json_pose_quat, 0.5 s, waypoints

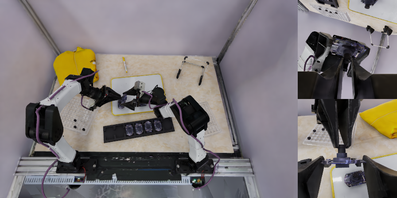R 327 72 149, 10 99 8, 100 -9 -1, 64. L 325 103 164, -6 -76 -65, 95 16 -27, 13. Camera -82 -48 931, 46 -2 -89, 0 -100 2
{"right": {"position": [0.327, 0.072, 0.149], "rotation": [0.498, -0.505, -0.452, -0.541], "gripper": 0.064}, "left": {"position": [0.325, 0.103, 0.164], "rotation": [0.223, 0.546, 0.727, -0.352], "gripper": 0.013}}

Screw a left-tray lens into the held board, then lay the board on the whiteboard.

{"right": {"position": [0.327, 0.072, 0.150], "rotation": [0.496, -0.502, -0.452, -0.546], "gripper": 0.023}, "left": {"position": [0.327, 0.100, 0.162], "rotation": [0.256, 0.618, 0.668, -0.326], "gripper": 0.000}}
